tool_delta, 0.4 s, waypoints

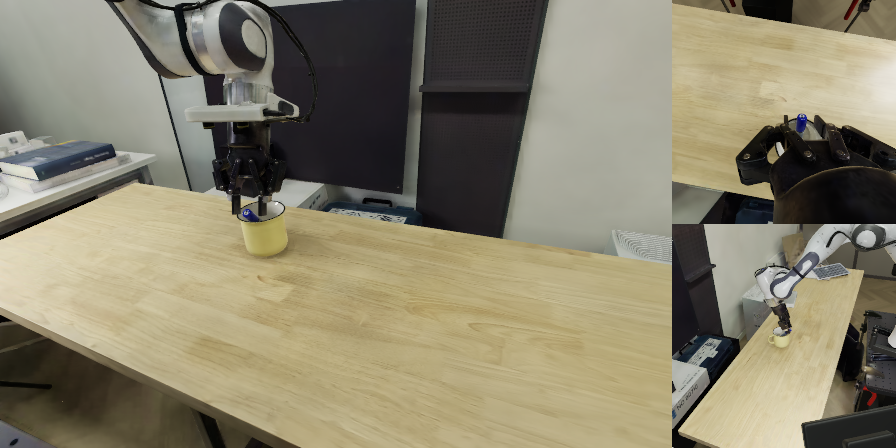R -181 284 589, -9 92 -38, -97 1 25, 51. Camera 391, -3 48 88, 100 7 0

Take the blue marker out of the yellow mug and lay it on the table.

R502501500499500500501
